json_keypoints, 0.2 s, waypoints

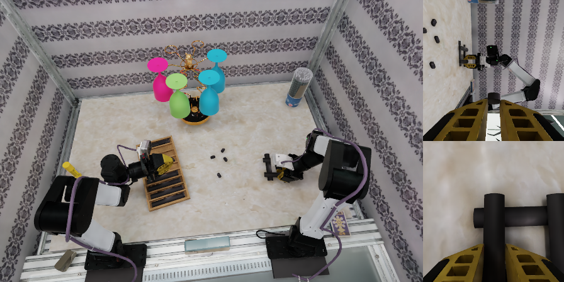R 271 -304 17, 4 53 -85, 100 -9 -1, 19. L 270 113 174, 25 -97 -1, 2 0 100, 10. Camera -127 -14 933, 53 -2 -85, -5 -100 0
{"right": {"points": [266.6, -367.2, 119.2, 251.6, -302.1, 17.6, 290.5, -305.7, 17.1]}, "left": {"points": [239.2, 228.8, 174.4, 269.9, 112.8, 188.8, 269.3, 112.8, 158.7]}}

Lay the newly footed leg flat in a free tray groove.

{"right": {"points": [263.2, -365.9, 132.5, 253.2, -302.6, 30.6, 273.1, -304.3, 29.5]}, "left": {"points": [239.2, 228.8, 174.2, 269.9, 112.8, 186.0, 269.4, 112.8, 161.3]}}
